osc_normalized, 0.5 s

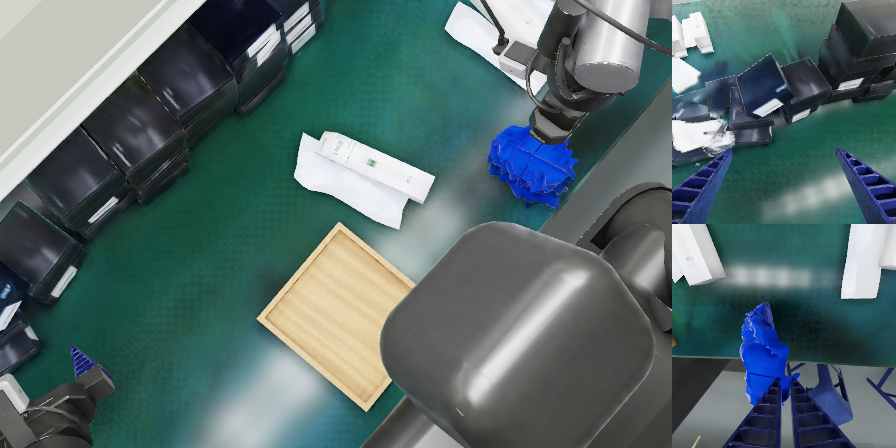R 164 -378 163, -1 8 -100, 7 -99 -8, 10. L 430 321 215, 76 -21 -62, -26 -97 1, 103. Camera 142 83 1311, 13 -14 -98, -73 -68 0

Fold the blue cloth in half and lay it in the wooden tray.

[-0.023, 0.406, -0.009, -0.100, -0.015, -0.030, 1.00, 0.000, 0.000, 0.000, 0.000, 0.000, 0.000, -1.00]
